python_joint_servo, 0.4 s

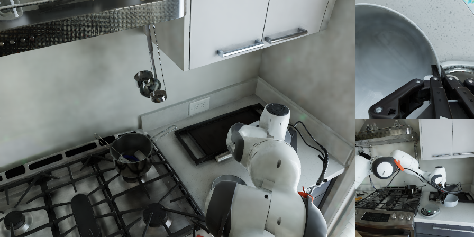R joints -28 45 7 -79 -4 133 -95, 715 -296 119, 15 -4 -99, -95 28 -15, 4. Camera -50 46 1035, 76 -3 -64, -4 -100 0
arm.servo_j([-0.493, 0.788, 0.129, -1.380, -0.068, 2.324, -1.654])
arm.gripper.move(0.004)

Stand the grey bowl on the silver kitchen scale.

arm.servo_j([-0.419, 0.620, 0.106, -1.667, -0.091, 2.440, -1.390])
arm.gripper.move(0.000)
